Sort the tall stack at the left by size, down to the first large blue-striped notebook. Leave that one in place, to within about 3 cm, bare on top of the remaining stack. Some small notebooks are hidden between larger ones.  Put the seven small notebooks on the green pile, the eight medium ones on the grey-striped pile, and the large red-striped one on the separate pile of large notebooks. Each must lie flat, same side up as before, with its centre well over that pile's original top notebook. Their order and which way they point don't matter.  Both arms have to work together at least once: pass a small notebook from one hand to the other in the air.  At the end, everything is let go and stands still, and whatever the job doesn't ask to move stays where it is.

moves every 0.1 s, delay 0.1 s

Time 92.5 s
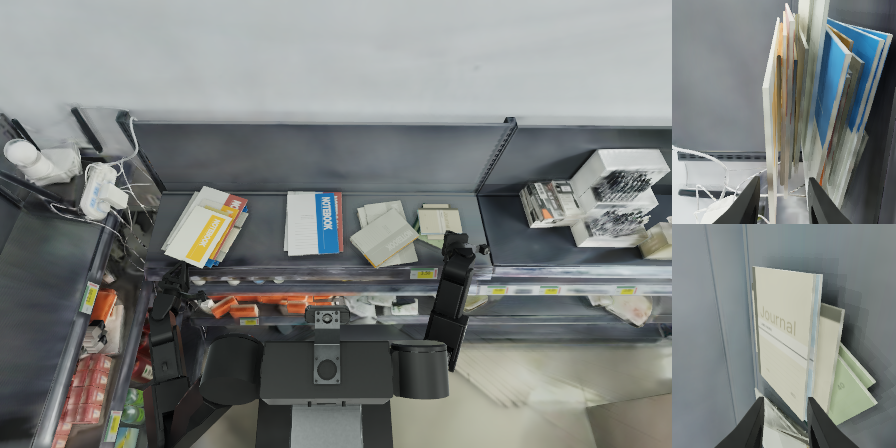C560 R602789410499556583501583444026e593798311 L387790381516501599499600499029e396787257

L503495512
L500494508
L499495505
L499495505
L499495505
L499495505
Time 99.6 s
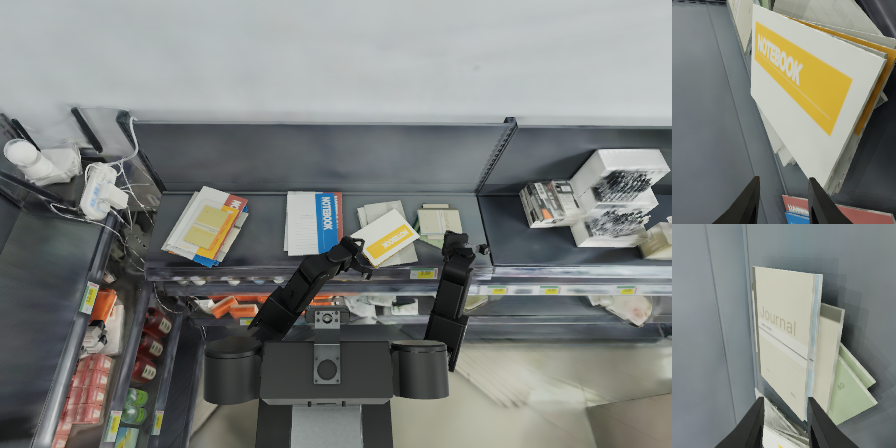C560 R602789410499556583501583444026e593798311 L526783397557547567469588464029e448798333

L443489503510488492500e455509471
L438489505508488494500e453504475
L433497505504490498500
L432499507501491499500
L433501507499492500500
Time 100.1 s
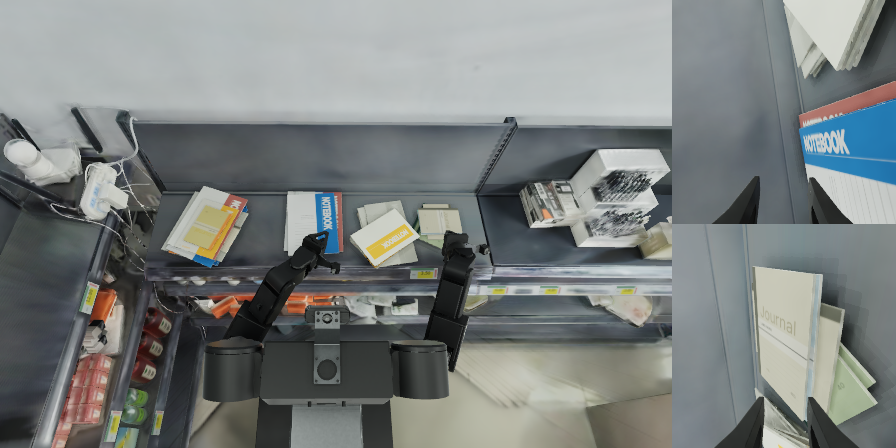C560 R602789410499556583501583444026e593798311 L497777401547531582484595473029e427801321

L431500509499491500500
L431502508498491501500
L432504508498491501500
L432503509498491501500
L431507509496491501500e461483479
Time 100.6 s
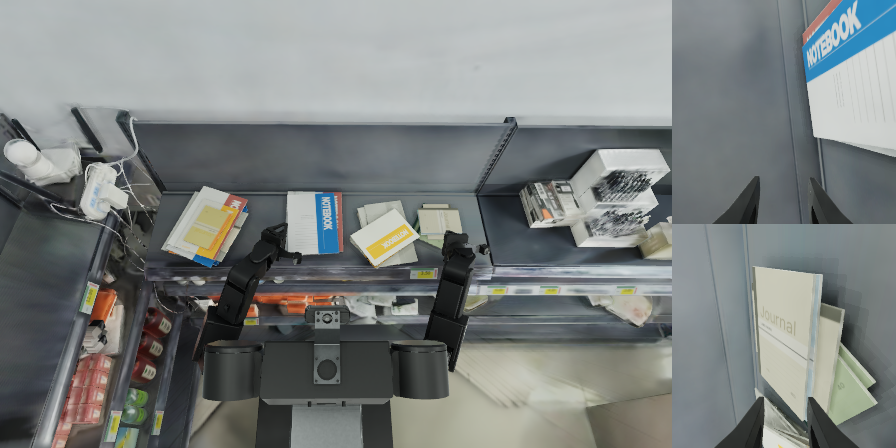C560 R602789410499556583501583444026e593798311 L464773406537530588487595472029e409796314

L429509510496491501500e461480479
L426513511494490503500
L430516510492491502500
L436517510490492502500
L434518511488491503500
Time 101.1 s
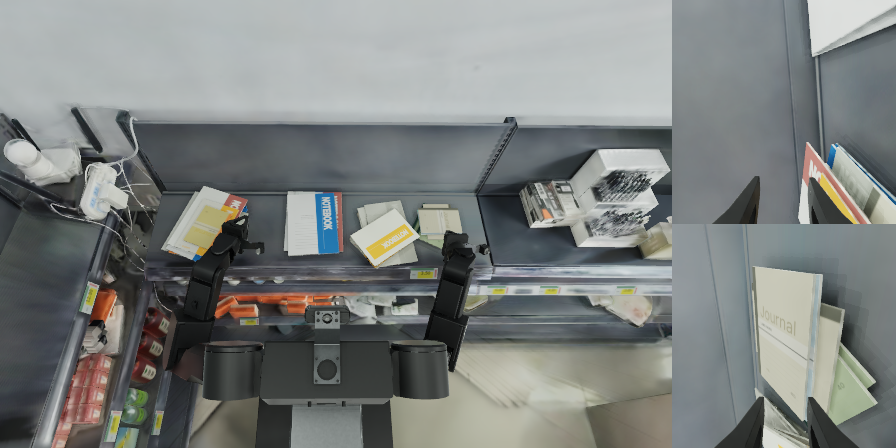C560 R602789410499556583501583444026e593798311 L432773411526536590489593466029e392786307

L438516512487492503500
L440511513488493503500e474469506
L446511512489494502500e476470505
L451516509489494503500
L473521506493497501500
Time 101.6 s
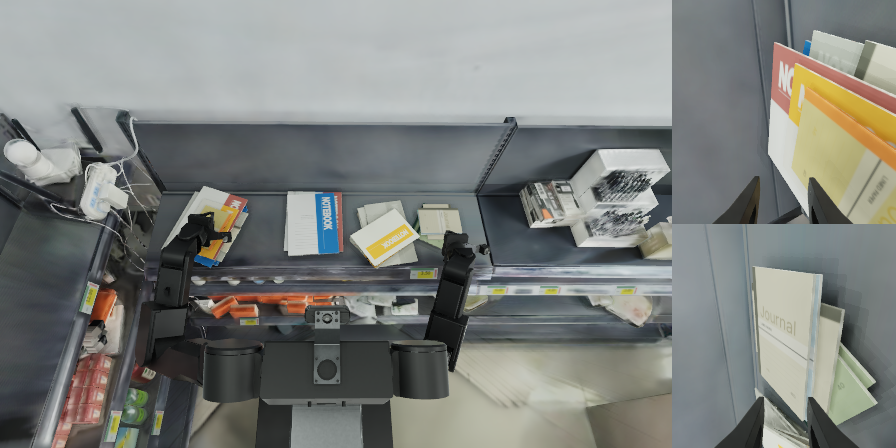C560 R602789410499556583501583444026e593798311 L404777416515552584490585449029e381774308

L486523504496498500500
L493519500496499501500
L496515498496499501500
L498511497
L497508497
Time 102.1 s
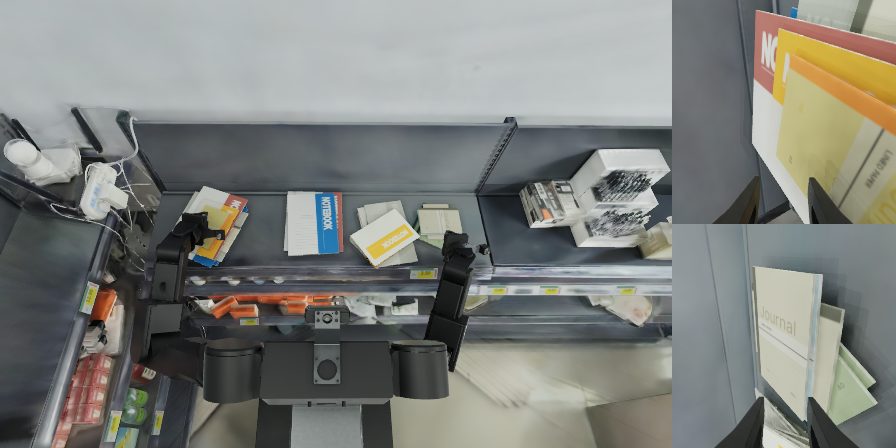C560 R602789410499556583501583444026e593798311 L400781418514555582491583445029e379771308

L498508497
L498508498
L499507498
L499506499
L500505499
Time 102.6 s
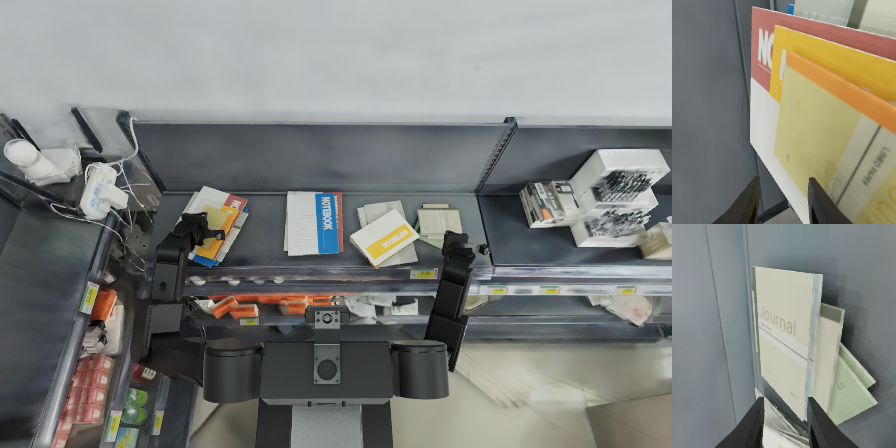C560 R602789410499556583501583444026e593798311 L399782418513556582491583445029e379771308

L500504499
L501503499
L501502499
L501502499
L501502499
hold
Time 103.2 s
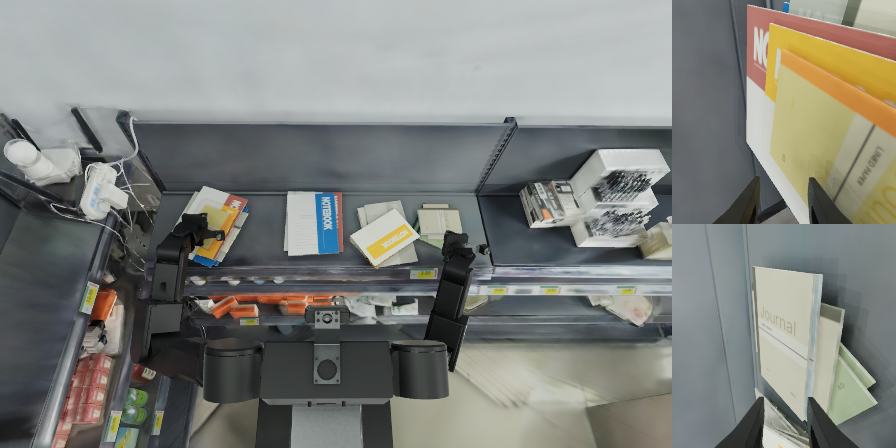C560 R602789410499556583501583444026e593798311 L399783418513557581491582444029e379771308

hold
hold
hold
L500505500
L500511500
L500512499
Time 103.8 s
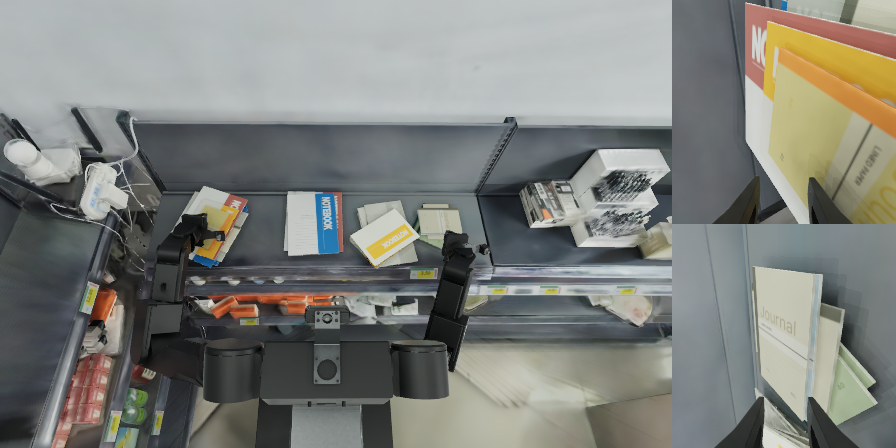C560 R602789410499556583501583444026e593798311 L399784418512556582490583444029e379771308

L500508499
L498503493
L495503486
L492504475
L489504467
